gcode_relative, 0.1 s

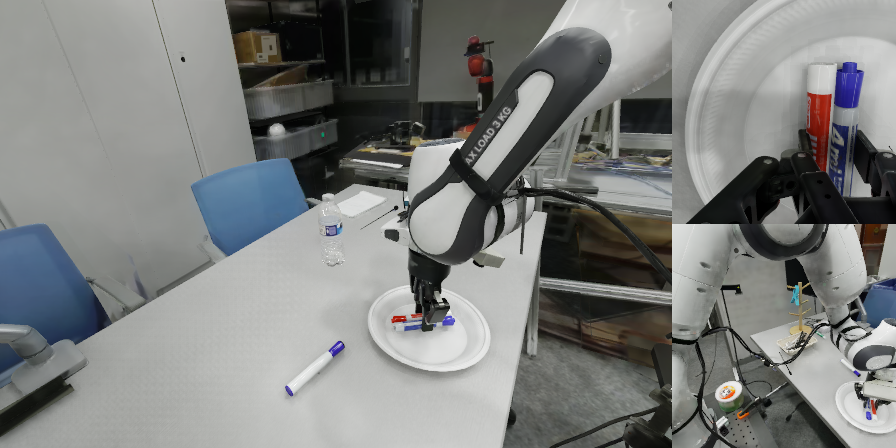R 555 -140 21, 0 2 -100, -64 77 1, 35. Camera 422 323 469, 52 -73 -44, -83 -55 -7

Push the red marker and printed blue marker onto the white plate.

G91 G1 X0.2 Y0.7 Z0.1 A0.1 B0.0 C-0.1 S0.4
